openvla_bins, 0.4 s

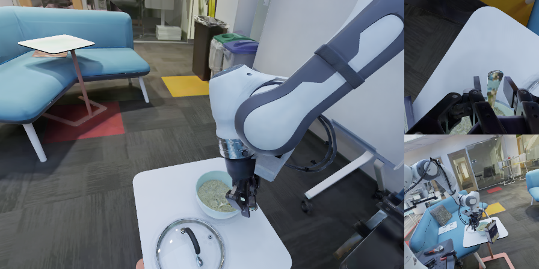R 119 186 543, 21 90 38, -60 43 -68, 31. Camera 546, 12 -80 -58

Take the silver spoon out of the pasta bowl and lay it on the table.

128 128 128 128 127 129 90
